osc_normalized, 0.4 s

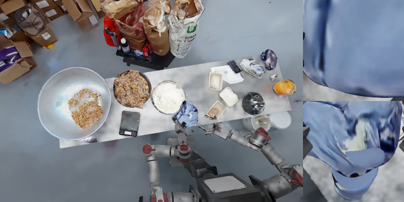R 433 23 371, 54 61 -58, 76 -65 3, 79. L 475 167 251, 53 -16 -84, -69 -66 -31, 65. Camera 503 392 1463, 12 -2 -99, -15 -99 0

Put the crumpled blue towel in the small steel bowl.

[0.007, 0.104, 0.097, 0.029, -0.033, 0.072, -0.93, 0.001, -0.007, 0.006, -0.005, -0.008, -0.018, 0.39]
